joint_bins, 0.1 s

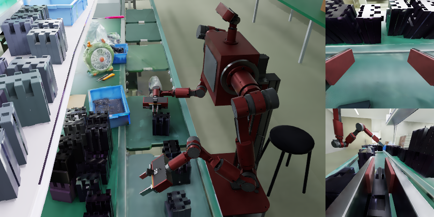R joints 103 -92 -69 -69 82 103 -100, 368 -142 145, 11 99 0, 99 -11 1, 16. L joints -76 -87 111 -137 18 74 -16, 469 420 144, 78 -1 -63, -2 -100 -1, 91. Camera 473 1313 1171, -9 -82 -56, -99 10 0

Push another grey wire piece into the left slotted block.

128 129 129 121 127 127 136 44 128 128 128 128 128 128 128 253
